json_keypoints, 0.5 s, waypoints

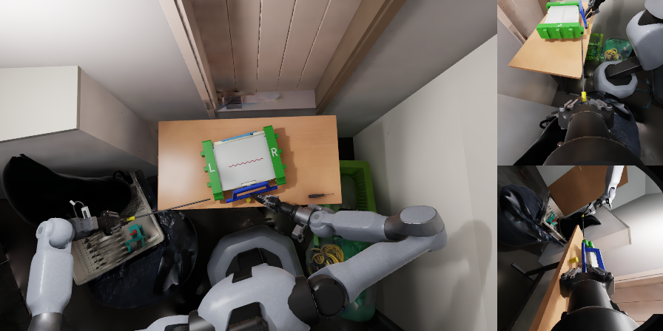R 339 -110 45, 63 73 -26, 41 -3 91, 14. L 400 377 50, -3 -50 -87, -100 7 0, 14. Camera 284 -81 1363, 13 -4 -99, -31 -95 0
{"right": {"points": [263.3, -197.3, 77.1, 332.4, -109.5, 30.0, 346.4, -110.5, 60.9]}, "left": {"points": [404.6, 436.9, 154.3, 383.4, 378.6, 50.2, 417.5, 376.3, 50.1]}}

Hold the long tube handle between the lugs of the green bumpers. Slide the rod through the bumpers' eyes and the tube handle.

{"right": {"points": [259.8, -189.7, 78.9, 335.7, -106.5, 36.4, 343.8, -107.0, 54.6]}, "left": {"points": [405.7, 434.4, 153.4, 390.9, 375.6, 49.4, 410.8, 374.0, 49.4]}}
